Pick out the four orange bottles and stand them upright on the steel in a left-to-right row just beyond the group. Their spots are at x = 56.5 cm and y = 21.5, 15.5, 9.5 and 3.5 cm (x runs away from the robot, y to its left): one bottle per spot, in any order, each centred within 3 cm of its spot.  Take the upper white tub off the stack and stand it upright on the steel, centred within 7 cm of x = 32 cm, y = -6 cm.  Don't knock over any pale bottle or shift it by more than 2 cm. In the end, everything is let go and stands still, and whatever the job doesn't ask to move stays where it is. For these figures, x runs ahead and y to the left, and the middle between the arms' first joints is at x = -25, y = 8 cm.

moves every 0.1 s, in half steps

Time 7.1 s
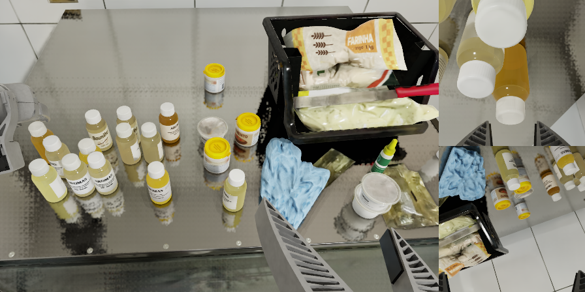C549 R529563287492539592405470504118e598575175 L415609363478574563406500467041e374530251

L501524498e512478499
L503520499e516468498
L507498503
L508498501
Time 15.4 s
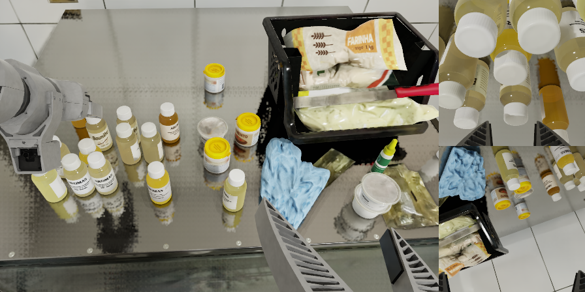C549 R529563287492539592405470504118e598575175 L442605363497574567400501495041e385517251

L507498429498494499500e474496484
L503496444498494499500e480498487
L498496469e488500493
L497498488e495500498
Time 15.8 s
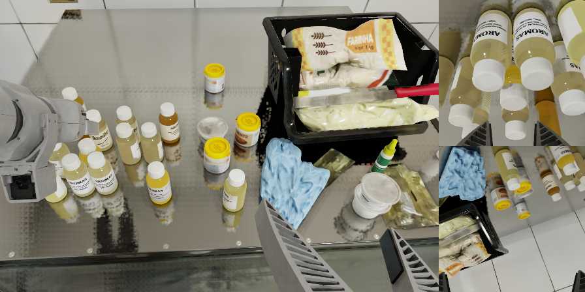C549 R529563287492539592405470504118e598575175 L443605353495575566400500492041e381517249

L496500498
hold
L497500503
L497500503
hold
L497512501
L497524501
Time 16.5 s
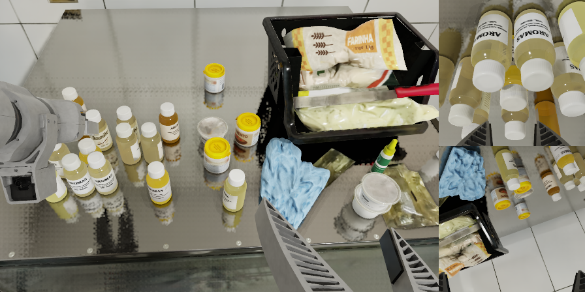C549 R529563287492539592405470504118e598575175 L443606353495575566400501491041e381517249

L497528501e514492502
L499528502e519486502
L507516503
L506516501
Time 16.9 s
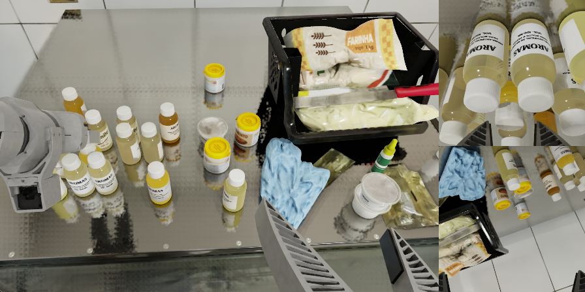C549 R529563287492539592405470504118e598575175 L443611353495575566400501491041e383516249

L504516500
L502516501e516490503
L501512503e518484499
L505500502
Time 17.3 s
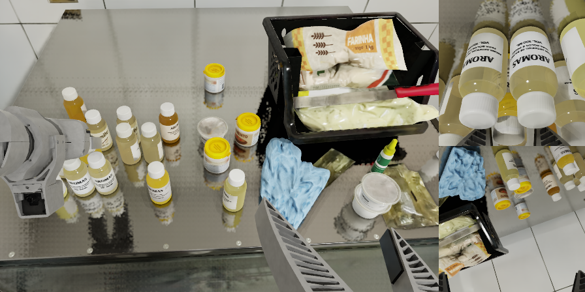C549 R529563287492539592405470504118e598575175 L442614353495575566400501491041e384515249

L505498502502500501475
L503502499499500502475
L501502498499500502488
L501502498500500500488
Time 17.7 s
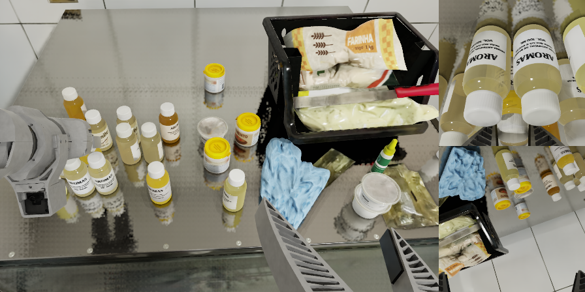C549 R529563287492539592405470504118e598575175 L443614353494574567400501491029e385514249

L501502498500500500488
L500490500
L500478500
L497468501
L499464502e509470484
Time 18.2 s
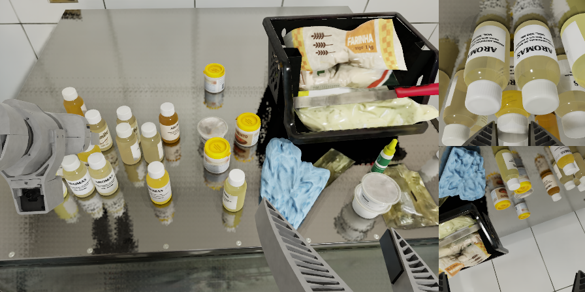C549 R529563287492539592405470504118e598575175 L443610352494575566400500491029e385512248

L499464502e512468483
L502460505
L503474503
L504490502
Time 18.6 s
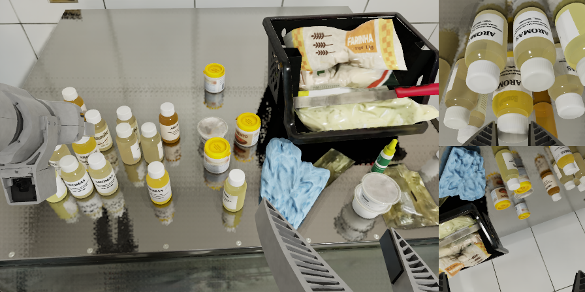C549 R529563287492539592405470504118e598575175 L442605353494574566400500491029e387508246

L504496502
L504496502
L502496501
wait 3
L501488503
L500476504
L500470504
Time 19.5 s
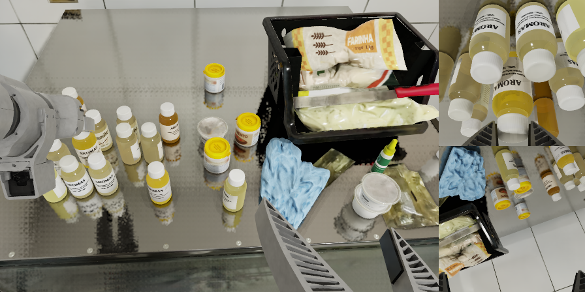C549 R529563287492539592405470504118e598575175 L443602353494574566400501491029e387507245

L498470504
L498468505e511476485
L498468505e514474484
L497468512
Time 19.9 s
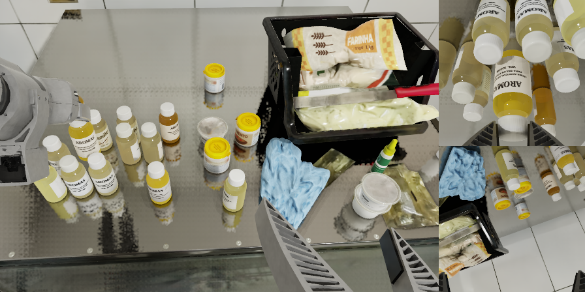C549 R529563287492539592405470504118e598575175 L443596354494574567400501491020e388504243

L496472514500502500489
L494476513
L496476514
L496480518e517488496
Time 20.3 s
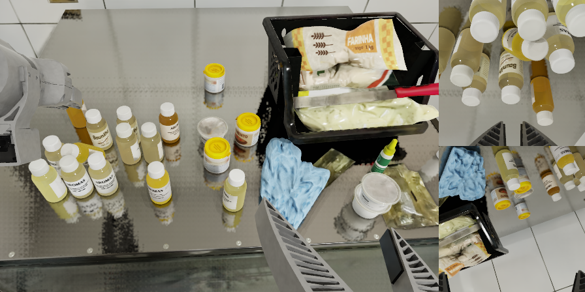C549 R529563287492539592405470504118e598575175 L442591357495575566400501491014e389502242

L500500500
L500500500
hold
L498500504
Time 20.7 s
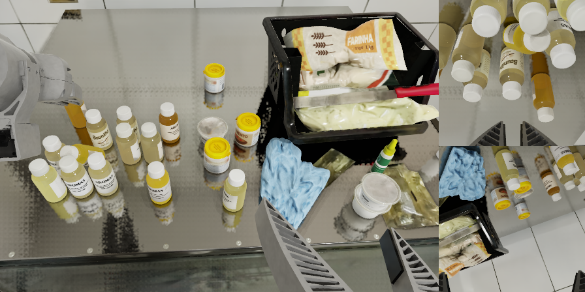C549 R529563287492539592405470504118e598575175 L442590358495574567400501491014e391501242

hold
hold
hold
L492512492492502494522
L489520486486504487522
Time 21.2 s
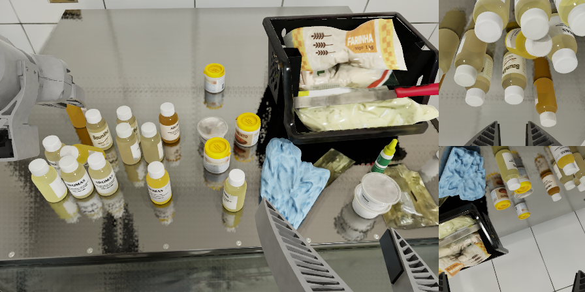C549 R529563287492539592405470504118e598575175 L442592356498577564400503493029e390502241

L480520485484502486511
L482518486486502487500
L484520486486502487500
L484522486484502486500
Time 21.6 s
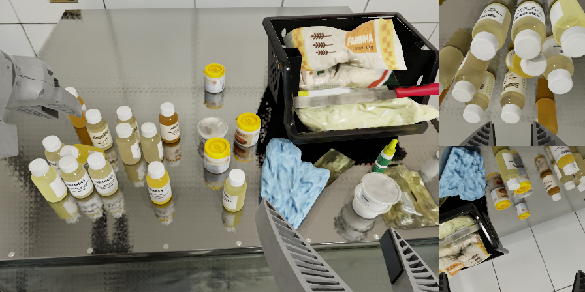C549 R529563287492539592405470504118e598575175 L439595353506583555401512494034e385504241

L484522486484502486500
L484520486485502489500
L486518487487502490500
L488516488489502491500
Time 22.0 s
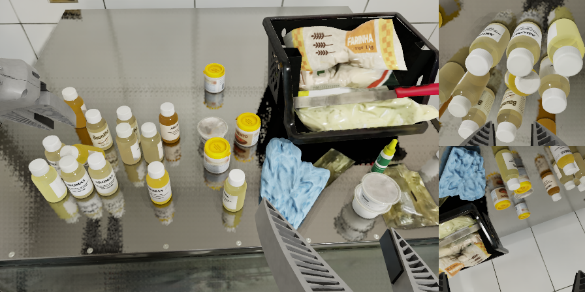C549 R529563287492539592405470504118e598575175 L437599351514587547402519495034e383506242

L488516488489502491500
L489514491491502492500
L491514492492502492500
L492512492492502492500
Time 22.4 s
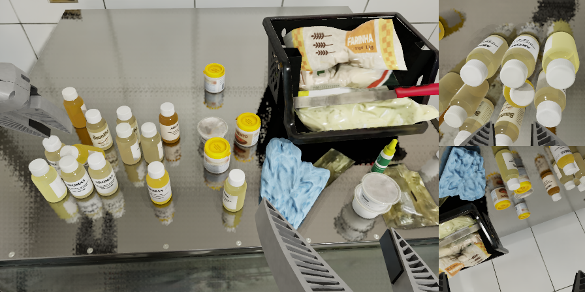C549 R529563287492539592405470504118e598575175 L435601349520589541403524495034e382509243

L494508493493502495500
L495508496493502495500
L496508494493502495500
L496510494493500495500
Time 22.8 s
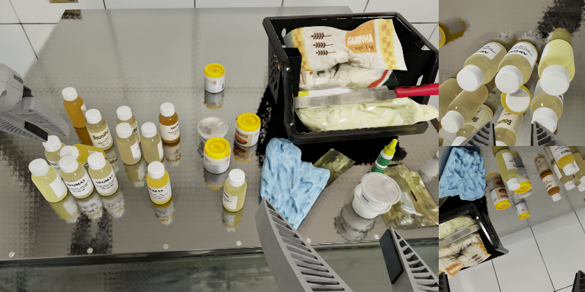C549 R529563287492539592405470504118e598575175 L434603348523590537404527495034e381510245

L498508495495500496500
L498508495495502496500
L498508495
L497506497496500498500
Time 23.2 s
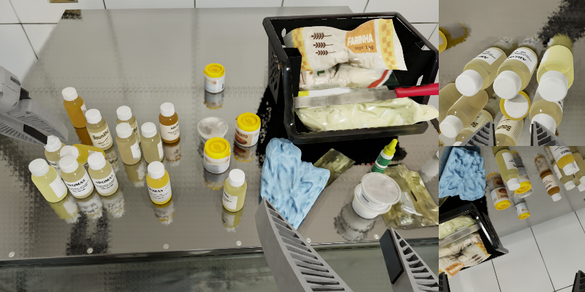C549 R529563287492539592405470504118e598575175 L433604347526590534405529494034e382512246

L497506497495500496500
L495508496495502496500
L496508494495502498500
L498506495495500498500
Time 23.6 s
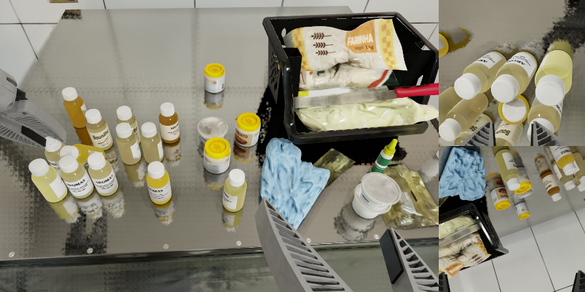C549 R529563287492539592405470504118e598575175 L433604346529591531405532494034e382513247

L498508495497500497500
L493510495496502498500
L493508495495502498500
L496506498
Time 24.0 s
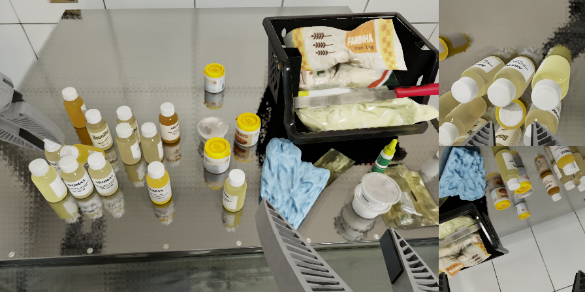C549 R529563287492539592405470504118e598575175 L432606345530591529406533494035e383514248

L501504498
hold
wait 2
L506510501
L513520501
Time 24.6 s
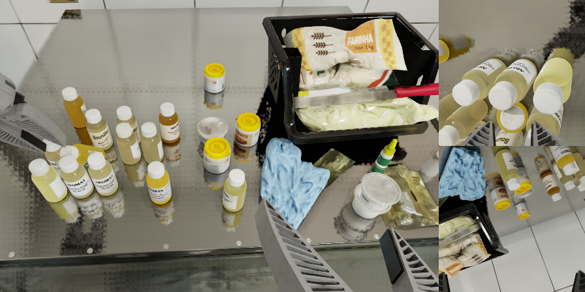C549 R529563287492539592405470504118e598575175 L433607345531591528406534494035e383515249

L512528503
L507530505
L502520505
L500516504
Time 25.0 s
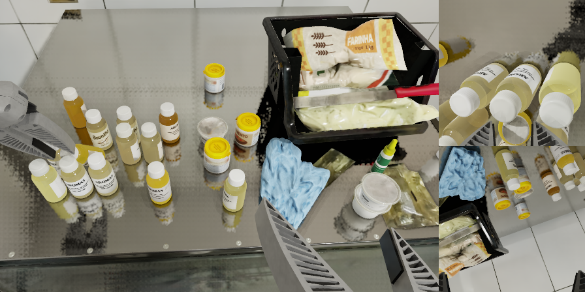C549 R529563287492539592405470504118e598575175 L435611345531591527406534494035e383516250

L502518505
L502518505
L500516504
L498512504
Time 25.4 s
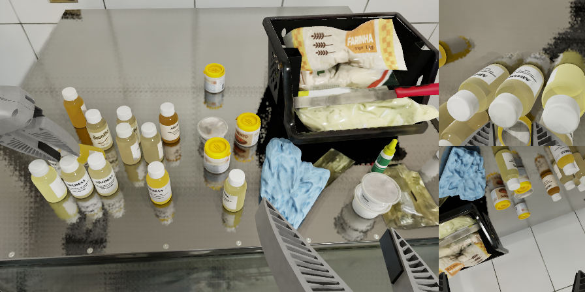C549 R529563287492539592405470504118e598575175 L436614345532591528406534494035e383517250

L497508503
L496506505501500503481
L496504505502500501481
L495502502502498501490
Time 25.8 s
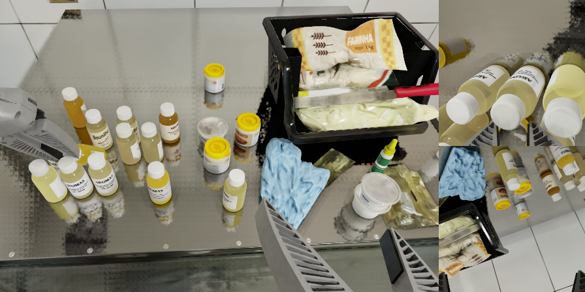C549 R529563287492539592405470504118e598575175 L437614345532591528406534494027e383517250

L494502504501498503490
L494502504501500503490
L498496505
L504488506
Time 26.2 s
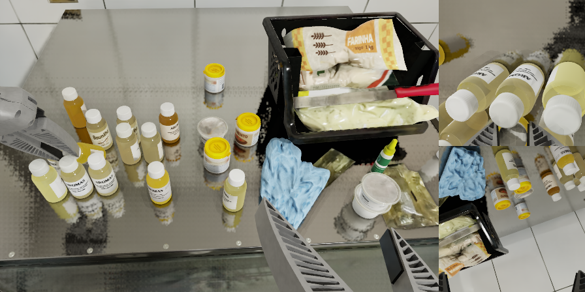C549 R529563287492539592405470504118e598575175 L436614346531591528406534494027e383517250

L505478504
L505470502
L504474502
L504474502
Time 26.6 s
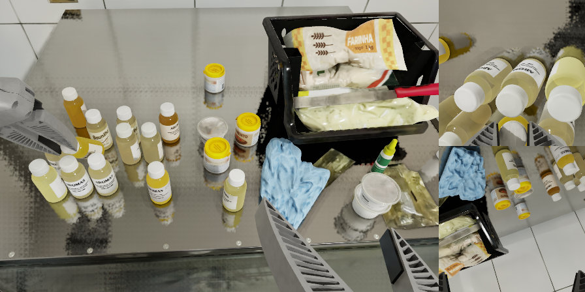C549 R529563287492539592405470504118e598575175 L436610346530591528406533494027e385516250

L504470500
L504466502
L502464501
L502464501
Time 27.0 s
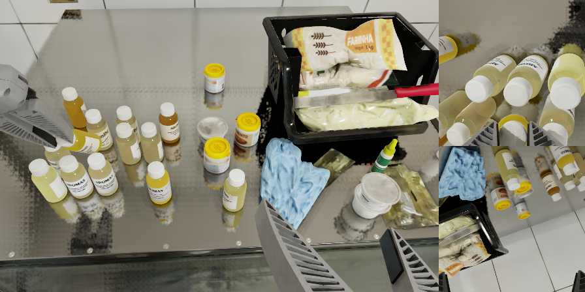C549 R529563287492539592405470504118e598575175 L436604346530591528406533494027e387514250

L504464502
L504466500
L504472500
L502470501
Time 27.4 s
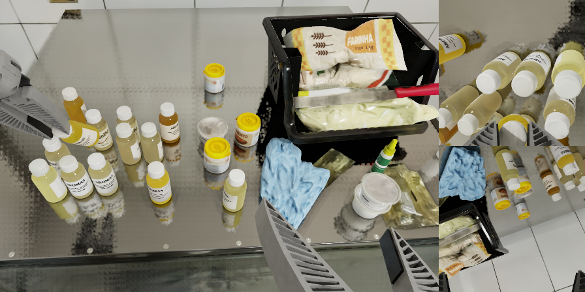C549 R529563287492539592405470504118e598575175 L437599346530591528406533494027e389512250

L502468501
L502466501
L502468501
L502468501
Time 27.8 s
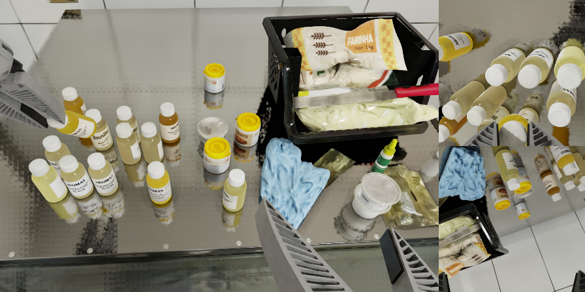C549 R529563287492539592405470504118e598575175 L437592347531591528406534494027e391511250

L502468501
L500468500
L500474500
L502486501
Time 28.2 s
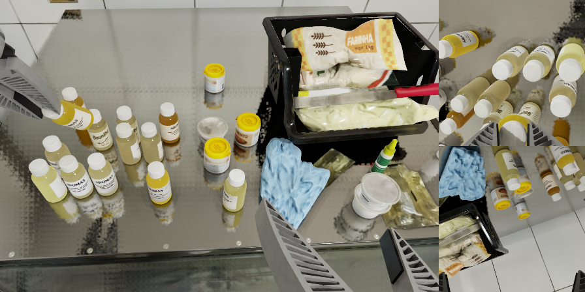C549 R529563287492539592405470504118e598575175 L437587347531591528406534494027e394510250

L503494499
hold
hold
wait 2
L499498502499498497490e502500501
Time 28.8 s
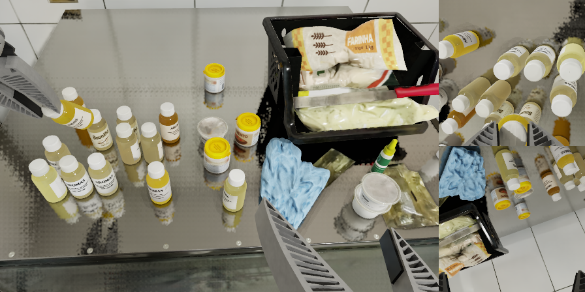C549 R529563287492539592405470504118e598575175 L437587347531591528406534494027e394510250

L500496509499494497490e500500500
L504492517500488496490e498500499
L507490525500482491490e495498498
L502490531500476489490e493496495
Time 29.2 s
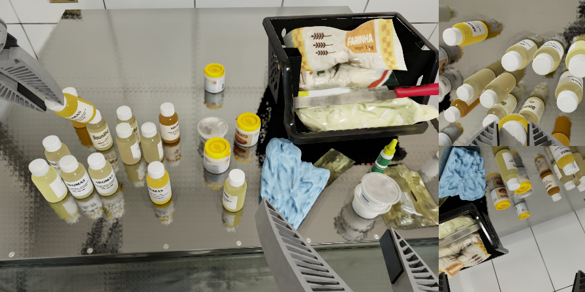C549 R529563287492539592405470504118e598575175 L438585350532590531408537485027e394510250

L497488538499472487490e493496495
L496482540498468484490e493498495
L488486543496462483490e492496494
L479490543495458482490e490496493
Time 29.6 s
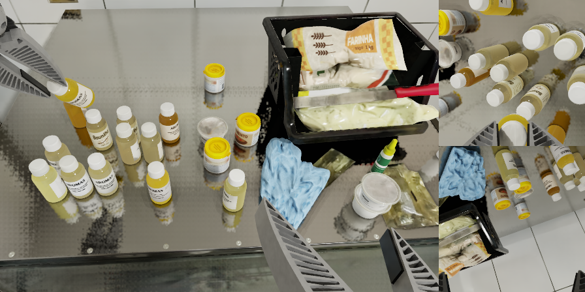C549 R529563287492539592405470504118e598575175 L437583358533587537419547464027e392509249

L472492540492454483490e490496493
L463498534488452482490e490496493
L458506527486450481490e490496493
L450514520484448482490e488496493
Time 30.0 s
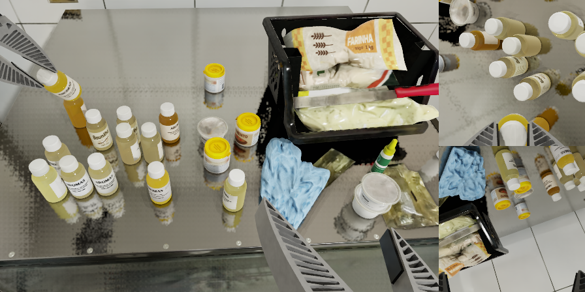C549 R529563287492539592405470504118e598575175 L430583364531586540443551435027e391509248

L448518510481448483490e488496493
L444524499479448484490e490498493
L442532488477448483490e490496493
L444536478474448484490e490496493
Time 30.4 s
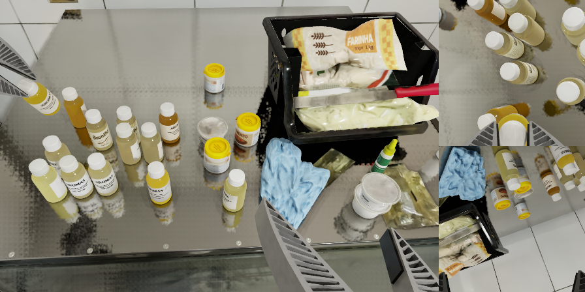C549 R529563287492539592405470504118e598575175 L419589363527589537477543413027e389508247

L448538469473450486490e490498493
L452540459473454486490e490498493
L455542452473456488490e490498493
L463536451474460489490e492498494
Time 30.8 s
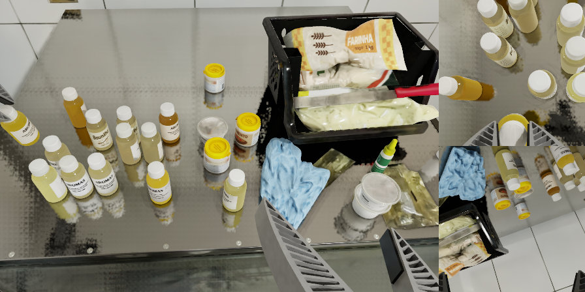C549 R529563287492539592405470504118e598575175 L411598354526593528511526404027e387508246

L470536450476464490490e492498494
L473530451477468492490e492498494
L481524454479472493490e495500498
L486520461484478493490e495500498
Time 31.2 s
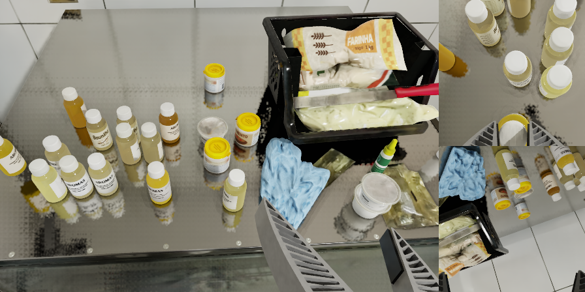C549 R529563287492539592405470504118e598575175 L406604345526595519532510406027e386508245

L490516472489484495490e495500498
L494508484493490497490e498500499
L496502494e500500500
hold
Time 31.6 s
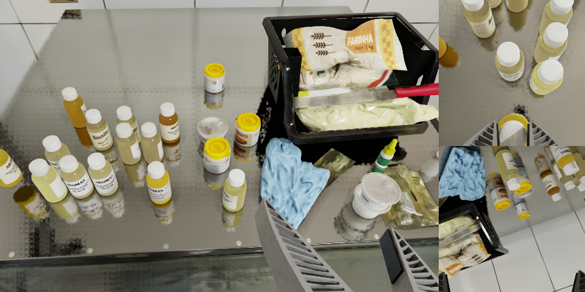C549 R529563287492539592405470504118e598575175 L405605342527595516537505407027e385508244

hold
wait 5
L500512500
L500522500
L500526500
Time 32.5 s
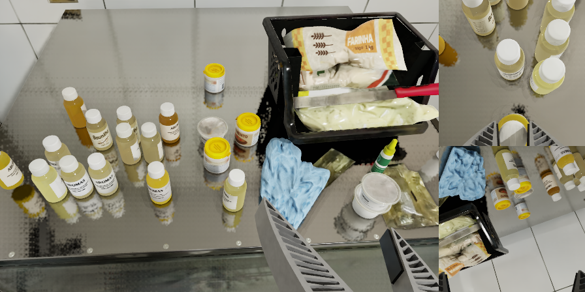C549 R529563287492539592405470504118e598575175 L405607342527595516538505408027e385508245

L500524500
L500514500
L500510500
L500512500
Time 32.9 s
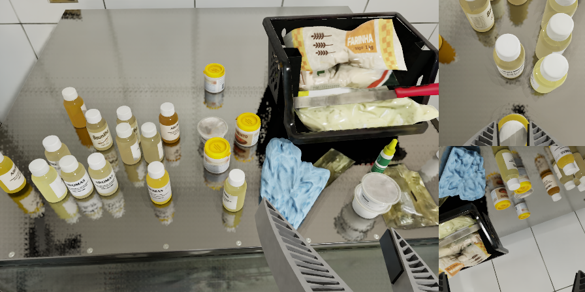C549 R529563287492539592405470504118e598575175 L405610342527595516538504408027e384509245

L500512500
L500508500e508496501
L502504501502500501517e511494500
L501498503501502503517
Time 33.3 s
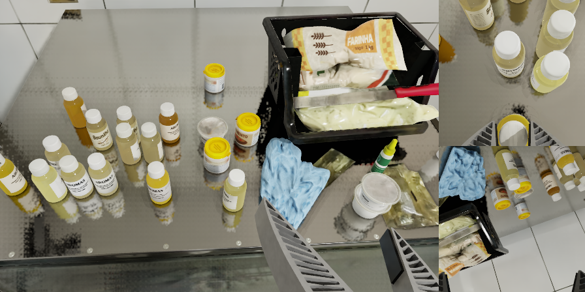C549 R529563287492539592405470504118e598575175 L405612341527595516539504408035e385509245

L500500500501502503512
hold
hold
L498498504
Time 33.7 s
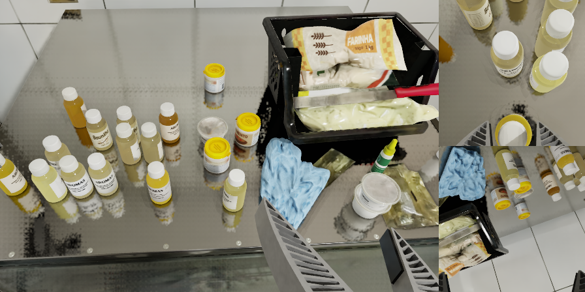C549 R529563287492539592405470504118e598575175 L405612341526595516538505408041e385508245

hold
L499486502
L500476500
L500470500
L499468502
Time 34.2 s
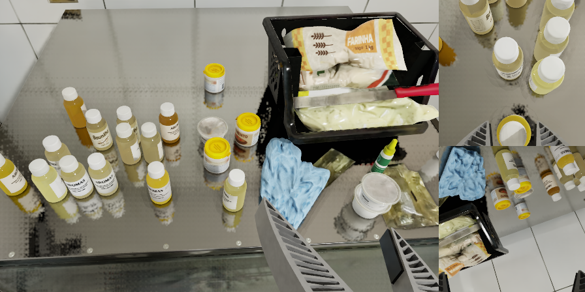C549 R529563287492539592405470504118e598575175 L406608341527595516538505408041e386507245

L497468501
L497480501
L497492501
hold
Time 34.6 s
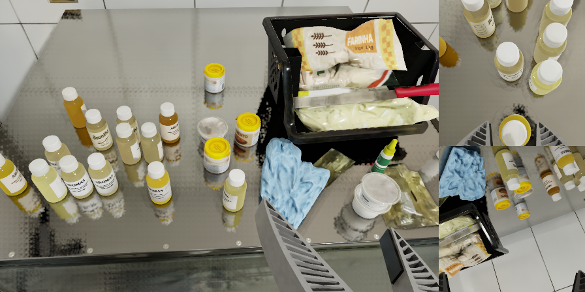C549 R529563287492539592405470504118e598575175 L405605341527595516538505407041e387506244

hold
hold
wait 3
L498502499499502502500e502500501
L489510495500508509500e503498499
